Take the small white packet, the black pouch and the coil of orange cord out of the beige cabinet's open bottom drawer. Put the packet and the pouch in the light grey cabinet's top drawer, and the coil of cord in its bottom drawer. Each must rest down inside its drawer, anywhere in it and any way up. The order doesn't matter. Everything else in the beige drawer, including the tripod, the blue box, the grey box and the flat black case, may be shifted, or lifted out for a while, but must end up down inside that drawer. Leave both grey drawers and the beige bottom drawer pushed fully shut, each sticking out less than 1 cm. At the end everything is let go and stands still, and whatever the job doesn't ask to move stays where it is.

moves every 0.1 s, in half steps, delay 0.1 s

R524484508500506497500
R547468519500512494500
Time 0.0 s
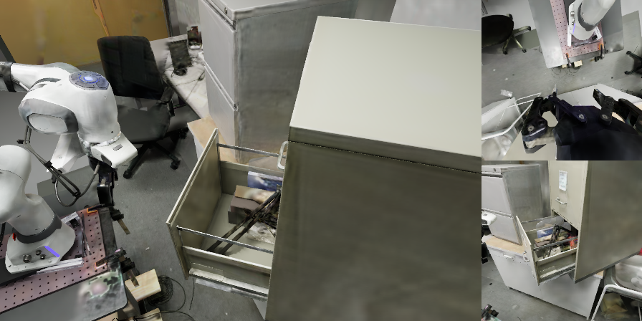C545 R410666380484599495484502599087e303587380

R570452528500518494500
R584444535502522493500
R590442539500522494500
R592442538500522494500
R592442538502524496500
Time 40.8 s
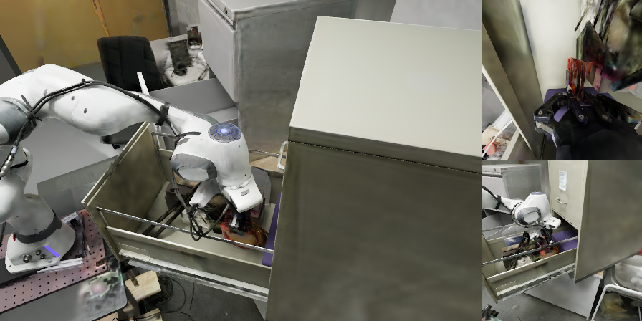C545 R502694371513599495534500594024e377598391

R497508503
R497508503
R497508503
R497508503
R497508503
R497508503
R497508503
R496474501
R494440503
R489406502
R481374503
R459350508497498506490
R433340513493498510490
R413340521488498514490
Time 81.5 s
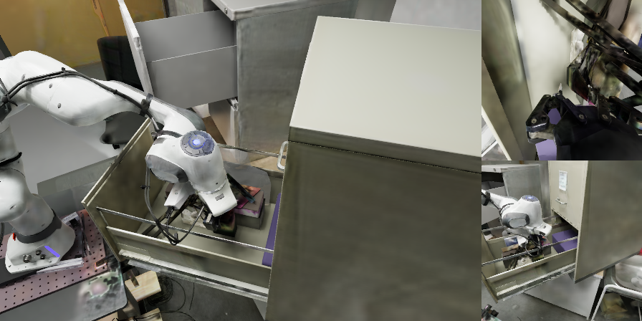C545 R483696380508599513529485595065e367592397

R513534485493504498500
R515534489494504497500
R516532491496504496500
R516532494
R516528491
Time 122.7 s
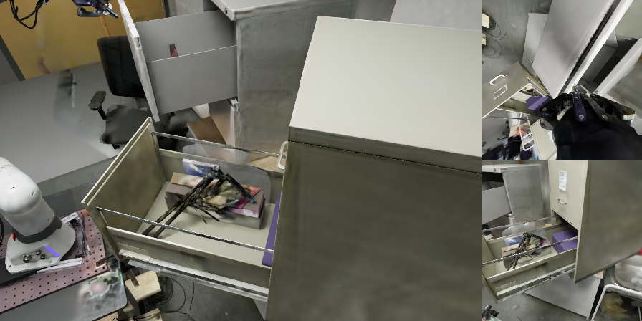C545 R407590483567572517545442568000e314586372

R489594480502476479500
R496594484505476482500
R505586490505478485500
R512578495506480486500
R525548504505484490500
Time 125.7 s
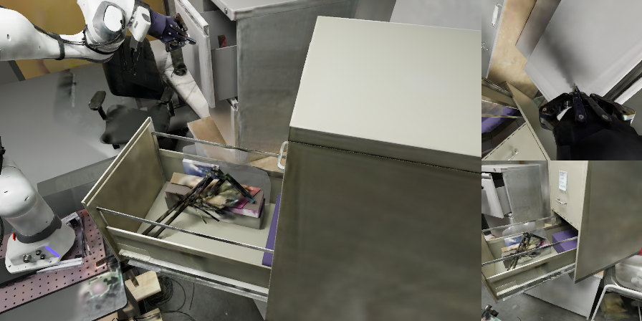C545 R464615504576556532521432570000e337583395

R604470548503498489500
R593472545503498492500
R582472539502498493500
R576474536502498493500
R569474534502498493500
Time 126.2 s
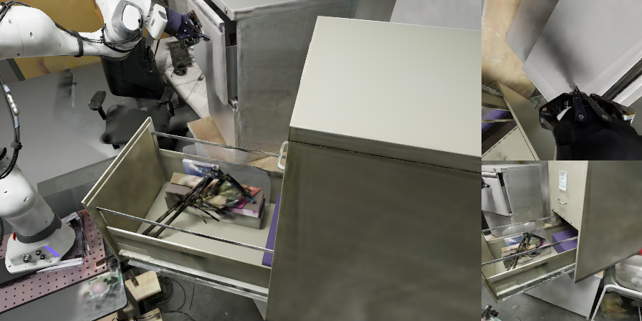C545 R474615508577555532520431570000e344584402

R564476531502498493500
R561478528502498493500
R558478528503498494500
R558478525502498493500
R558478525502498493500
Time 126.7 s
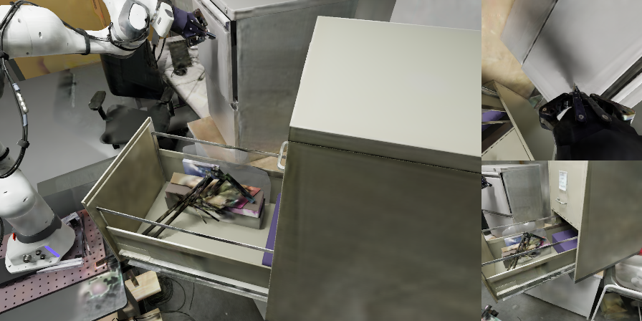C545 R477614510577555532520431570000e347585405

R557478524503498492500
R559478522503500492500
R553478519502500493500
R549480518502500493500
R545480516502498493500
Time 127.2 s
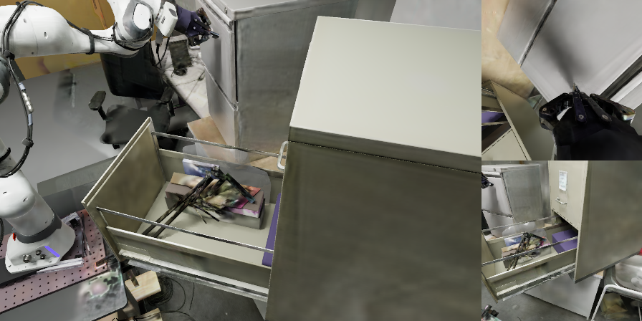C545 R480614511578554532519431570000e349586407

R542480516502498493500
R540480514502498493500
R540480514502498493500
R538480514502500493500
R531480510
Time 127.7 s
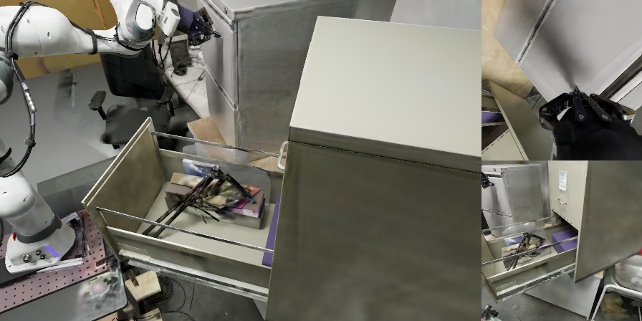C545 R482614512578553533518431570000e350587407

R500500500500500500500
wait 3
R474504486497500503500
R447508472497498506500
R422510460494498508500
R406516445491496517500
R394522435485494525500
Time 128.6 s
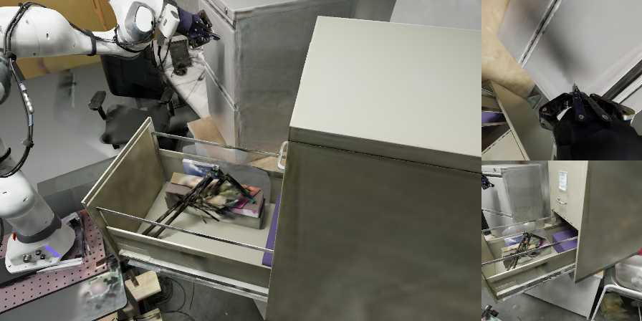C545 R478616509577555532519432571000e347586405

R408520441485496522500
R408526441483494526500
R408536441480494529500
R403542437479492533500
R401542434479492533500
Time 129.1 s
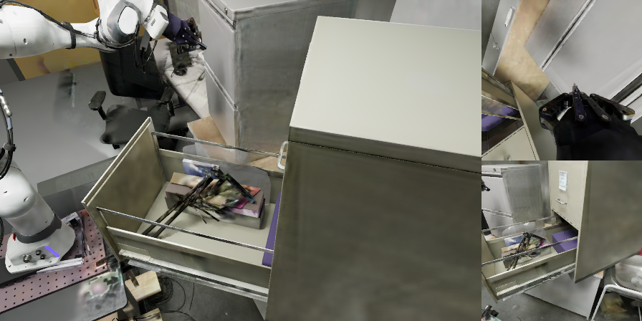C545 R467622499566570528527444578000e340583398

R416530447483494526500
R416530444485492525500
R413534441483492526500
R409538437482492528500
R407538431483492526500
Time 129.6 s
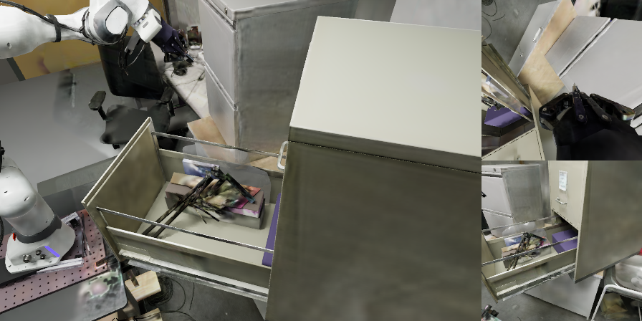C545 R455629489552583521532458585000e335582393

R404536431485492528500
R404536428486492526500
R404536428486492526500
R402538427486492524500
R404538428488492522500
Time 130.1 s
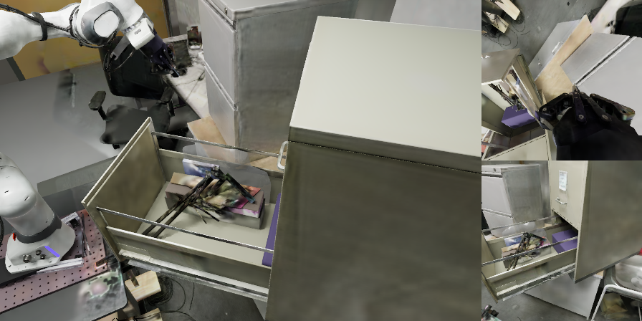C545 R443636478538591514534471589000e329582387

R402538430489492521500
R402536427489492521500
R404536428489492521500
R405536427489494518500
R408536424489494518500
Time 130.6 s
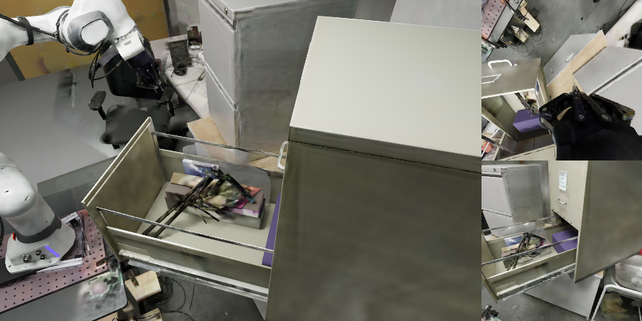C545 R430643467527596508534483593000e323583380

R411536424491494517500
R417536419491496517500
R421538415492496515500
R424536412492498515500
R433538407494500514500
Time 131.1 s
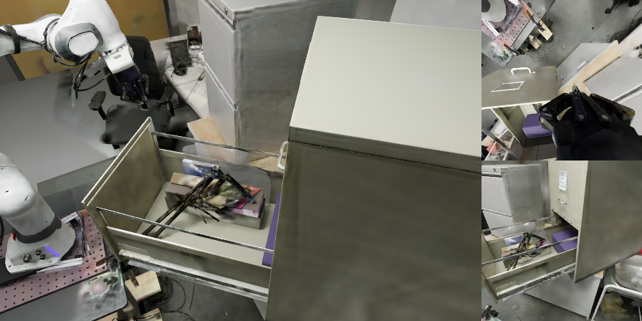C545 R419651454518598502533492594000e317585373

R440536403494502511500
R449536400494502508500
R468530407494502505500
R488524413493502504500
R508514432494500503500
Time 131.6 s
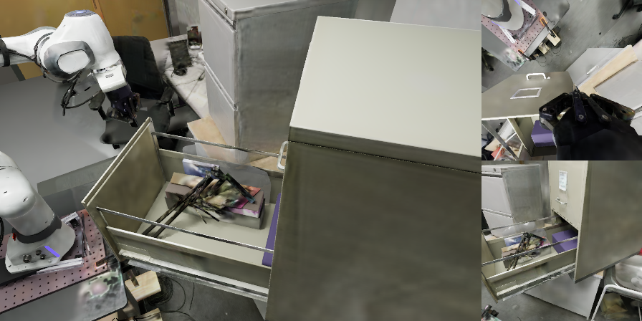C545 R414657439512599499534497594000e311588367

R522508450
R527502464
R532500473
R538496479494500497500
R542494480494500497500
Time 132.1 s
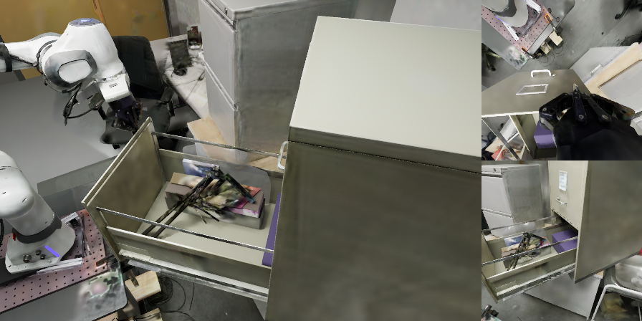C545 R418659434511599499534497594000e311588366

R559492476495502494500
R576490471495502494500
R601490464493502490500
R626488457492502483500
R642488451491502478500
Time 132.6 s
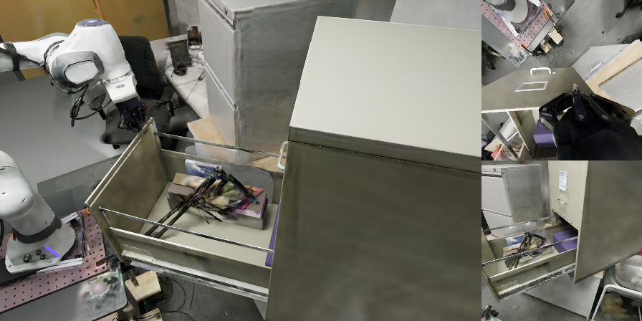C545 R424659432511599499534497594000e315586369

R654486448490502474500
R656486448487502471500
R654484448487502471500
R649484449487502471500
R646482449487502471500
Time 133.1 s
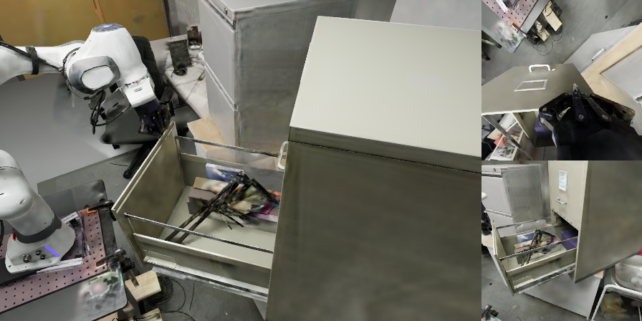C545 R443659427522597496534496594000e321584375

R642482451486502473500
R642480451486502473500
R644480449487502471500
R644480449488502473500
R645478451488502473500
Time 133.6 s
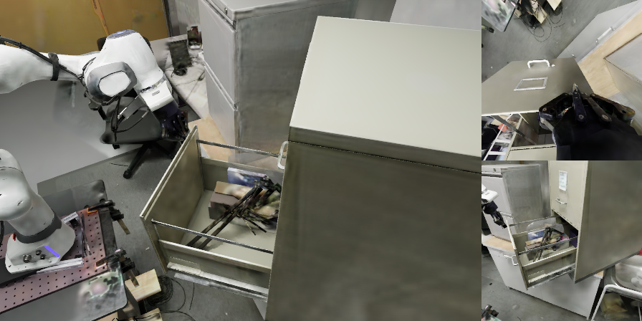C545 R460660422534594493534495594000e329583380

R646478449487500471500
R644476449486500473500
R644476449486502473500
R644474449486502473500
R644474449487502471500
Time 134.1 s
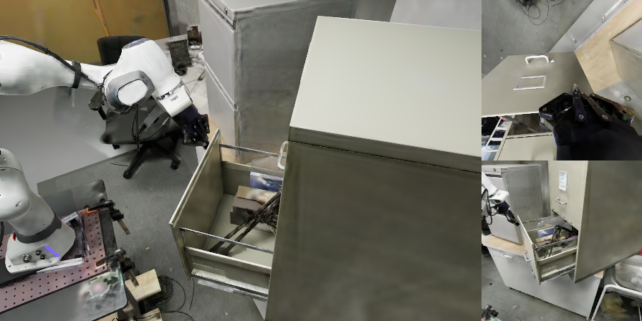C545 R479660417545589490534494594000e338583386

R644474449487502471500
R644472449487502471500
R642472451487502471500
R642470451486502473500
R644470449484502471500
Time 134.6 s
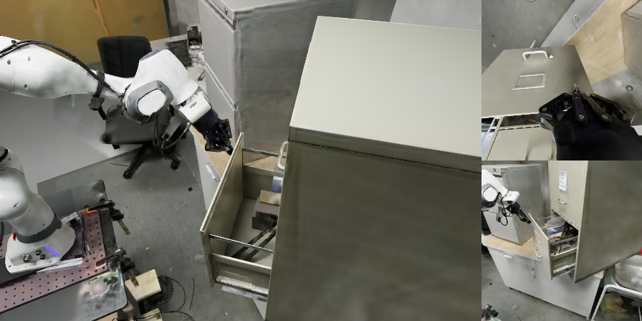C545 R497660412555582487533493594000e349585392

R642470451487502471500
R642470451487502471500
R642468451487502471500
R628468456488502475500
R616468458489502480500
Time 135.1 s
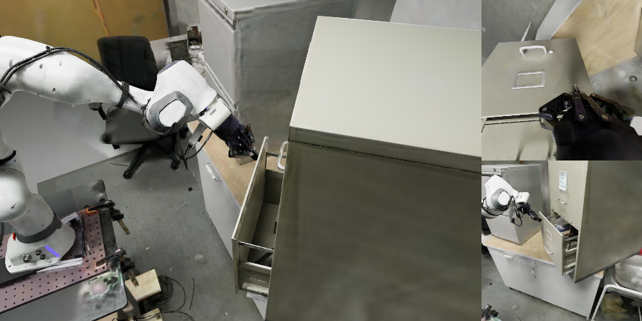C545 R515660407565575484532493594000e360589398

R605468460491502484500
R598468464492502488500
R595468464493502490500
R589470467495502491500
R583470469496500490500
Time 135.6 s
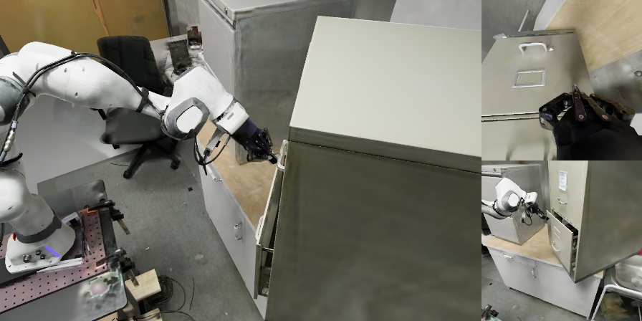C545 R526660403567572482532494595000e370594401

R576470471496500493500
R569470474496502493500
R562470476496502493500
R555470477496502493500
R549470479497502494500
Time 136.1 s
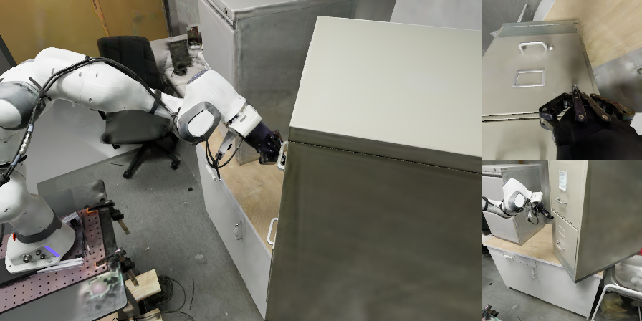C545 R534660401568571482532494595000e375597402

R546470479497502494500
R543468479497502494500
R545466478496502493500
R549464474495502491500
R553462472495502488500
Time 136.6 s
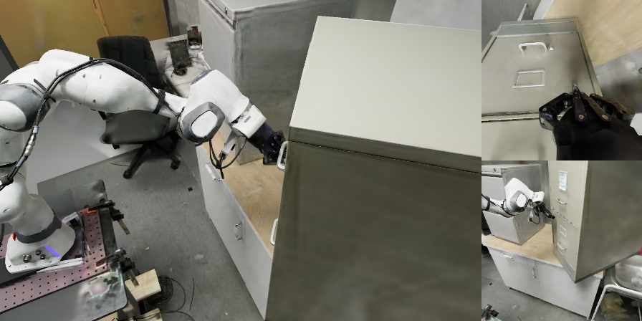C545 R535660401568571482532494595000e377599402

R553464472495502488500
R553464472495500488500
R553464472495500488500
R553464472495502488500
R553464472496502487500
R553464472496502487500
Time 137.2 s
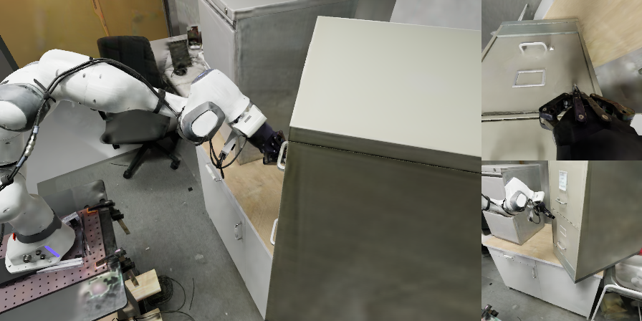C545 R535660401567572482532494595000e377598402

R553464472496502487500
R553464472496502487500
R526464481496502490514
R500466492498502491510
R474466502497500494519
R453468519499500496510
R427464527501500499522
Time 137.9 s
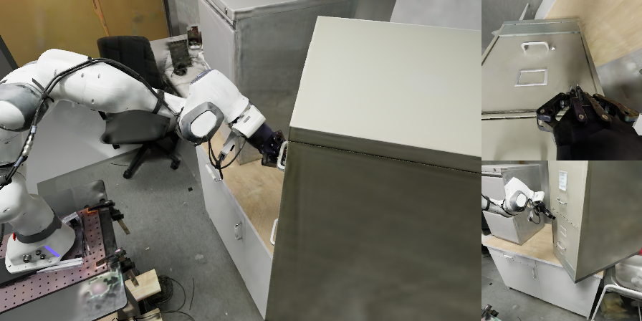C545 R534659400568570481532495595021e375597401

R402466536503500503514
R391456538503500503529
R385446532504502504521
R386438527504502504531
R387432522504502504522
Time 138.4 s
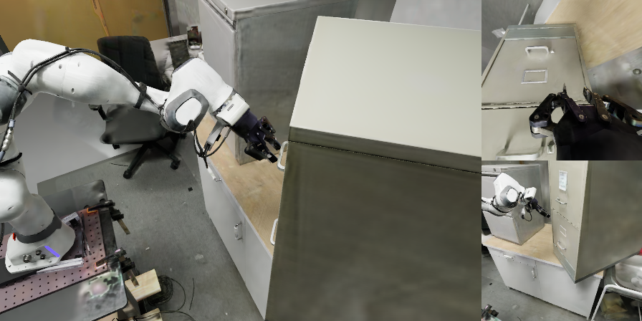C545 R523652405569570482530495595055e364591399

R389430521503504503532
R390432520501504504523
R413452515501504504514
R434474511501502504505
R456492505
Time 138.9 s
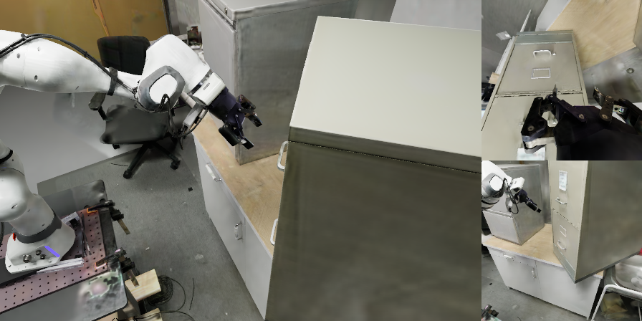C545 R510640408568571482531494595087e353586394

R469502504
R474502505
R477498505
R479494506
R483492505
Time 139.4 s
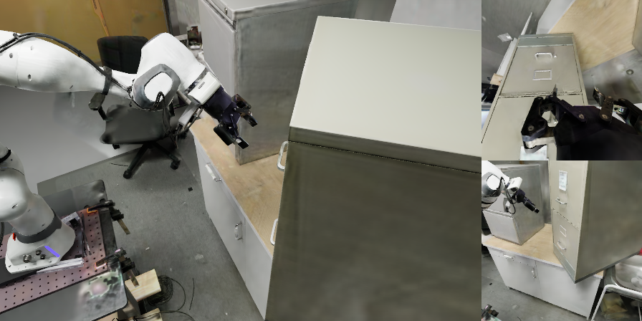C545 R508641408567572482531495595087e350585393

R489494502
R494498500
hold
R503504500
R506502500
